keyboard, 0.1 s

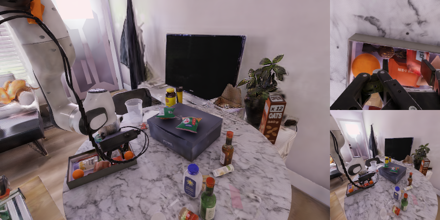R -256 543 553, 1 100 1, -83 1 -56, 53. Camera 588, -3 47 88, 100 6 0

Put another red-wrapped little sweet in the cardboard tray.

> x1
